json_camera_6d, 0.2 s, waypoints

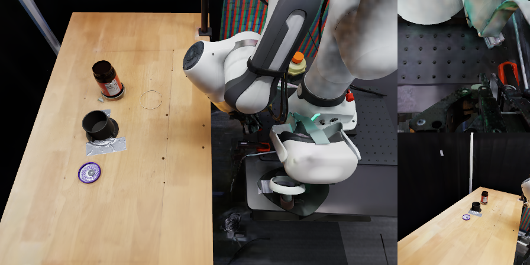R 183 -20 783, 57 42 70, -8 88 -46, 10. Camera 745, 0 -46 -89
{"arm": {"position": [0.183, -0.020, 0.783], "rotation": [0.816, -0.207, -0.540, -0.082, 0.883, -0.462], "gripper": 0.010}}

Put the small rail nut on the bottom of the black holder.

{"arm": {"position": [0.138, -0.050, 0.738], "rotation": [0.836, -0.195, -0.512, -0.074, 0.885, -0.459], "gripper": 0.000}}
